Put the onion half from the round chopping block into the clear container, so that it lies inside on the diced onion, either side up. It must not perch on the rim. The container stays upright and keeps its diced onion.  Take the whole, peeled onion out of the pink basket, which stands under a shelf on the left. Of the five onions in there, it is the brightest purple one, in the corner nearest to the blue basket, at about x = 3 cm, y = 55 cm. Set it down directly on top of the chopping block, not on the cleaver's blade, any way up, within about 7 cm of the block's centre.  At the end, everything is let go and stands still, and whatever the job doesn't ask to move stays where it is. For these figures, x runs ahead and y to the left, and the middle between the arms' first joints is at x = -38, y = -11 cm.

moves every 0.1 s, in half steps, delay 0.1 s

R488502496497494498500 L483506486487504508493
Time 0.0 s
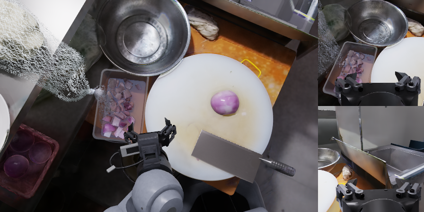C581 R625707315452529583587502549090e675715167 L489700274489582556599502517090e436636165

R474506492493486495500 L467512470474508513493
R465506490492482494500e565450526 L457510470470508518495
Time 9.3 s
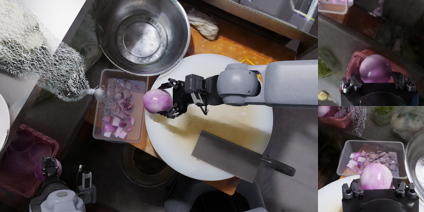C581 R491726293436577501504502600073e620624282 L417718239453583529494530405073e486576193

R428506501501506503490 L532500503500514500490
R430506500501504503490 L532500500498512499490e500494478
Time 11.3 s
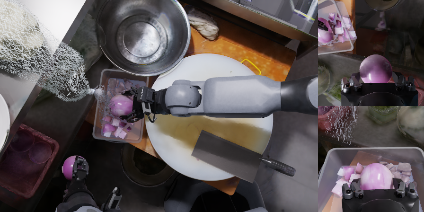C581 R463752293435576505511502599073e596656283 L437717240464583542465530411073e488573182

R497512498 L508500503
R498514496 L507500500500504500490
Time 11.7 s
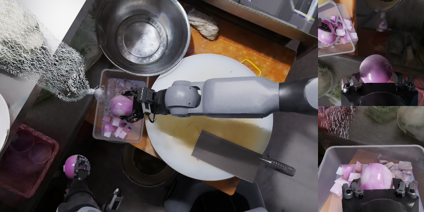C581 R463754293435576505511503599073e596658283 L438717241465583543463530412073e488573181

L504502501
L504502501
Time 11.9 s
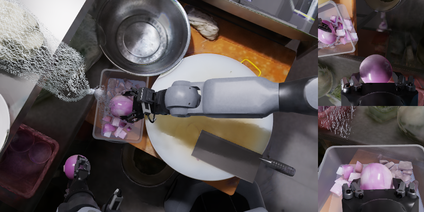C581 R463754293435575505511503599073e596659283 L438717241466583543463530412073e488573181

hold
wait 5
R500498500500500500517 L520500509500504500490
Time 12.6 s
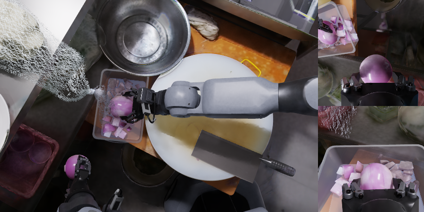C581 R463754293435575505511503599073e596659283 L438717241466583543463530412073e488573181

R500498500500500500517 L541500519500506500490
R510470500500500500514 L556500524500510500490
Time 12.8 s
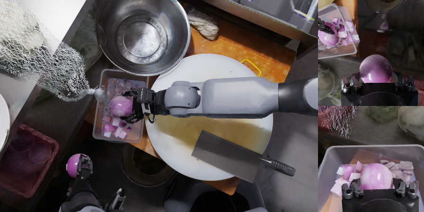C581 R463754293434575505511503599085e596658283 L442717243466583544461530413073e489573181

R523444499500500500504 L562502526500512500490
R515452503 L540502516498506499490
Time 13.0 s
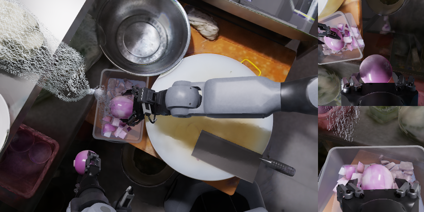C581 R465748293434575505511503599088e598656284 L448717246468583546457531415073e490572182

R518458498 L534502514498506499490e495500489
R529448496 L539500517500508500490e494502488
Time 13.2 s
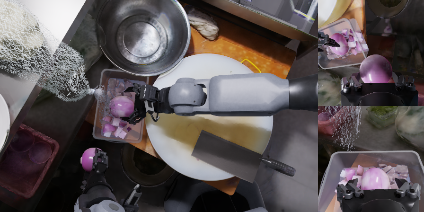C581 R466745292434575505511503599088e601653285 L451717247469584545456530415073e490572181

R528436505 L546498522500508500490
R534444507 L552498524500508500490
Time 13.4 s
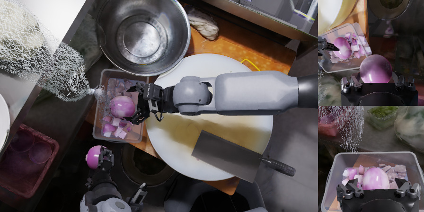C581 R469739293434575505511503599088e604650285 L455717248470583547454530416073e490572181

R544450511501502498500 L560498529500510500490
R554460523e544444499 L567502530500512500490e494502501
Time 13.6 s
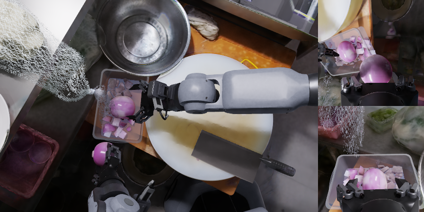C581 R472734294434575505511503599088e608646285 L460717251472583548452531418073e491572181

R556468524499502497500e544444496 L567500530500514500490e489504502
R566484534501504496500 L572502530498512499490
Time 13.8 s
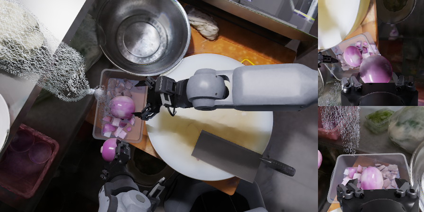C581 R477729296435575506512503599088e613641286 L467717254473583549448530420073e491572182

R566490534501504496500 L569500531500512500490
R565494533501504496500 L567500530500514500490
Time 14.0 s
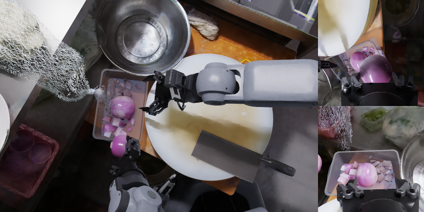C581 R486728301436576507514503599088e619637285 L476717258476583550444531423073e491572184

R562492533501504496500e538456490 L565502528500512500490e488508514
R565494533e536450486 L567502530499512502490e484510516
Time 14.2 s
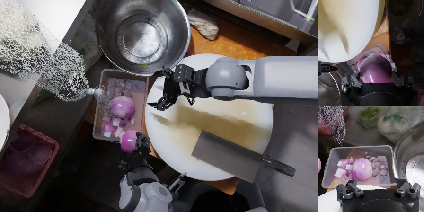C581 R492727304437577508516503599088e624634285 L482717261478583551441530425073e490573186

R566492538501504496500 L570502529498512499490
R567494540501506496500 L569500531500512500490
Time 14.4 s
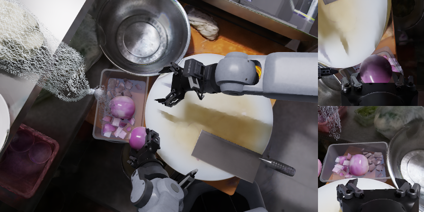C581 R498725308438578509517503599088e628630283 L489717263480584551438530427073e490574188

R564492534499504497500 L565498533500512500490
R565492533499504497500e534462482 L566500531500514500490e491512528
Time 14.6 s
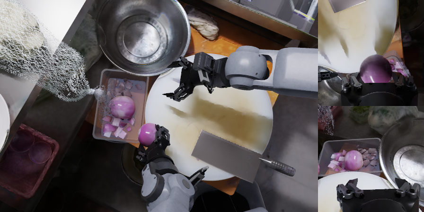C581 R504724311438578509518503598088e632628282 L496717266482583552435530430073e490574191

R565492536501506496500e528454481 L565500533500512500490e487514530
R565490536501504496500 L568500532501512498490
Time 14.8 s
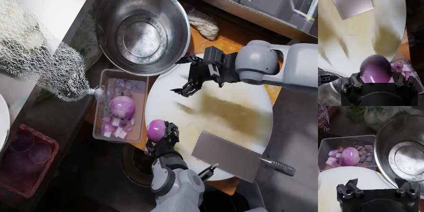C581 R509724314439579510519503598088e635625281 L500717269484583553433530432073e490575193

R565492536498504496500 L566498534500512500490
R566494538498506496500 L566500531500512500490
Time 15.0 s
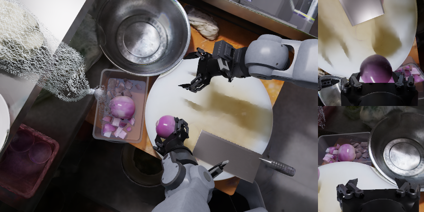C581 R517722318441580510521503598088e640622279 L509717272487584553430530435073e491576198

R565492540501506496500e526470479 L566498534500512500490e497516537
R566492538501504496500e522466479 L565500533500512500490e491520538
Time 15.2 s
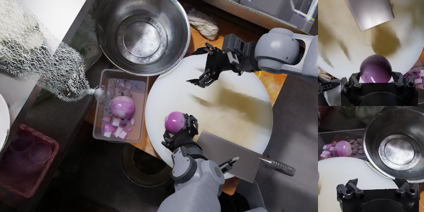C581 R524722321442580511522503597088e643620277 L515717275488584554427529438073e492577201

R564486537501504496500 L570498536501512498490
R565482540501506498500 L568500532500512500490
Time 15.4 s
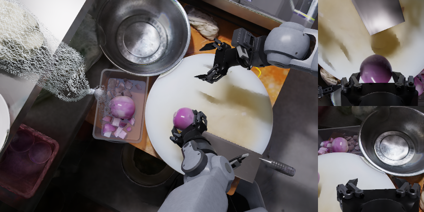C581 R530720325443581511523503597088e645618275 L522717278491584554425530441073e492579205

R560472537 L565504533500512500490
R558466533499504497500e520466475 L565510533500512500490e499528548
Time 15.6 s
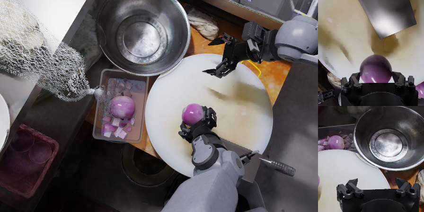C581 R536718328443581512524503597088e649616273 L529717282494583555422530445073e494580209

R552456531e512458472 L552524524500510500490e487538557
R547448530 L542538520501508498490
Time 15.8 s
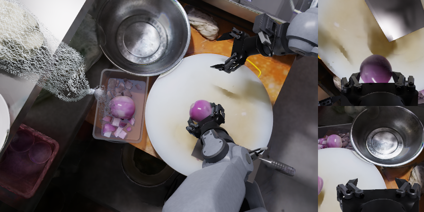C581 R540715330444582512525503597088e650614272 L533719284495583555420530447073e494582213

R537460523 L522536510
R526472518 L511528505
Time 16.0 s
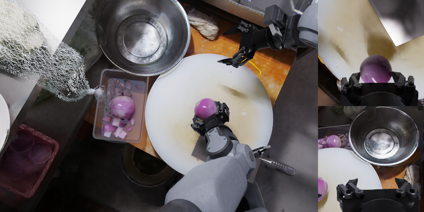C581 R545708333444582513525502597088e652610269 L537723285496583555419530449073e495586219

R514488507e492476487 L504514505e474526521
R508496506e484474489 L502508501e465526512
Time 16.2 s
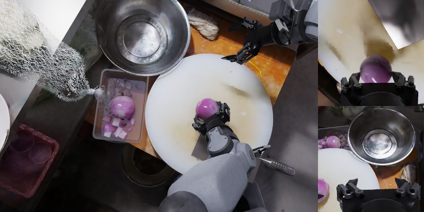C581 R546707334444582512525503597088e652609268 L537725286496583555419530450073e494588221

R506502502 L503502499499500497517
R504502501 L503498499498500499517
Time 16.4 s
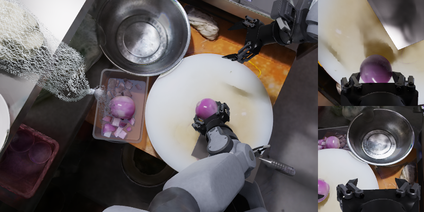C581 R546707334444582513525502597088e651607267 L538725286497583555419531450074e491590222

L500478493500500500514
Re487484494 L501458488500500500505e479484464
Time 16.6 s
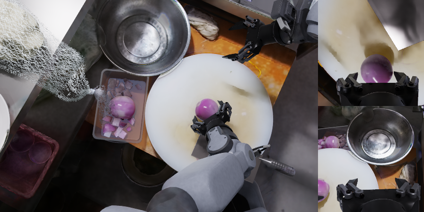C581 R546707334444582513525502597088e650607267 L538725286497583555419530449087e490590221

Re485482494 L502446480e474478450
L504444481
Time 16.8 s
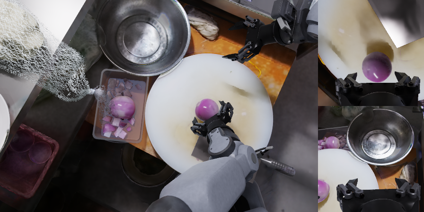C581 R546707334444582513526502597088e650605267 L538720284496583555419530449089e488588217

L503450482
L502462487
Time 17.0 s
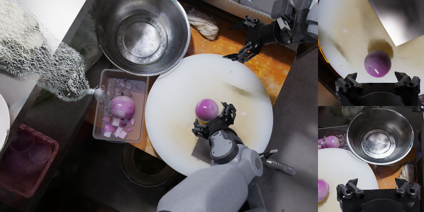C581 R546707334444582513526502597088e649605266 L538713282497583555420530449089e486584211

L502470487
Re485484494 L501474488
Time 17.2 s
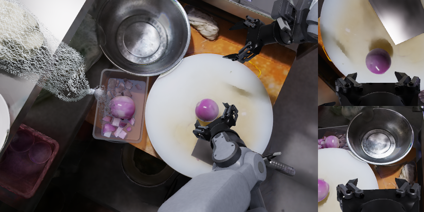C581 R547707334444582513526502597088e649605266 L538711281497583555419531449089e486583209

Re485484494 L501478491
L500484493
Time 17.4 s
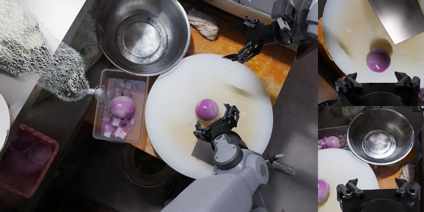C581 R546707334444582513525502597088e648604266 L538708280497583555419531449089e485582206

L499488494
L499490494
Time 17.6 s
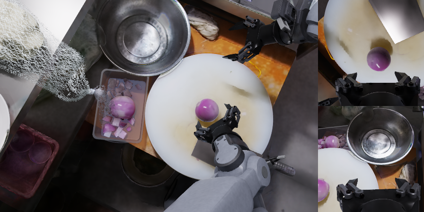C581 R547707334444582513526502597088e648603266 L538707280497583555419531449089e485581204

L500490493
L500490493
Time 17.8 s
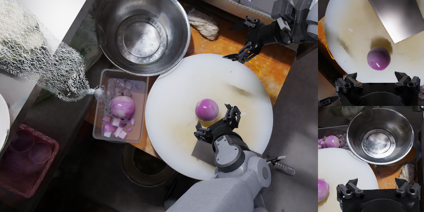C581 R547707334444582513526502597088e647603266 L538706279497583555419531449089e485581203

L499488494
Re488488496 L501492496
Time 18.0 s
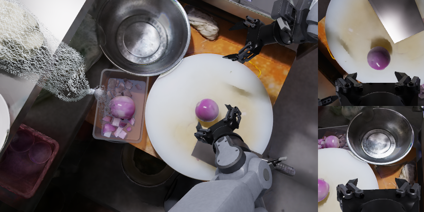C581 R547707334444582513526502597088e647603266 L538705279497583555419531449089e485581202

Re488490496
Le492506502
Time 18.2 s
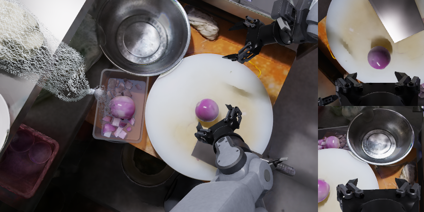C581 R546707334444582513525502597088e646602265 L539704279497583555419531449089e484581202

Le492506502
L499502497
